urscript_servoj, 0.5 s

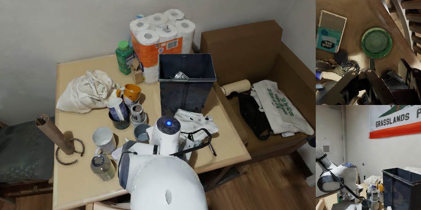R joints 64 2 -73 -151 13 151 -76, 419 -63 77, 1 8 -100, -81 59 4, 42. Camera 149 0 919, 56 -13 -82, -23 -97 0
servoj([1.1137, 0.0357, -1.2785, -2.6406, 0.2300, 2.6267, -1.3227])
rq_move(133)

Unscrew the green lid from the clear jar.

servoj([0.8103, 0.3086, -0.8900, -2.6099, 0.6138, 2.7307, -1.6129])
rq_move(198)
